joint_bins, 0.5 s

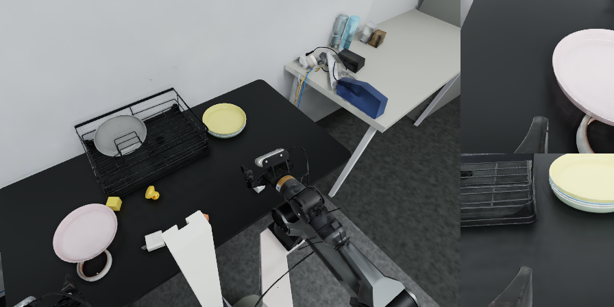R joints -4 4 -3 -7 25 9, 176 -320 167, 92 -10 -38, -12 -99 -3, 93. L joints -2 12 -2 -5 21 -4, 181 283 153, 89 -7 -45, -2 -99 11, 82. Camera -146 18 802, 50 -36 -79, -59 -81 0

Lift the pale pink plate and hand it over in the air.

143 176 94 160 132 98 201 151 221 80 86 152 154 126
